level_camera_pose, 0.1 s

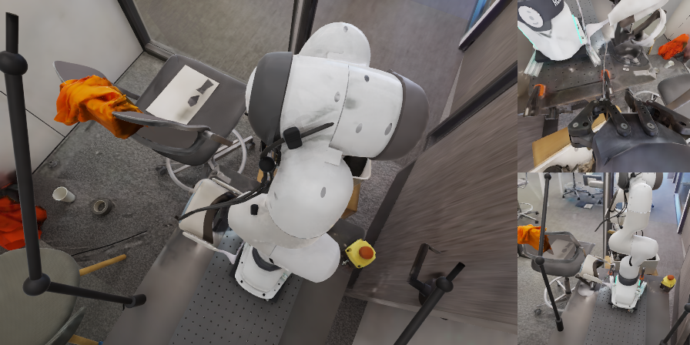R 32 877 362, -41 78 -48, -78 -2 63, 41. Camera 1165, 0 93 36, 100 0 0
R508719340459578452422498563041

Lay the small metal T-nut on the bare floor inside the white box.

R499719337454576454427497569041
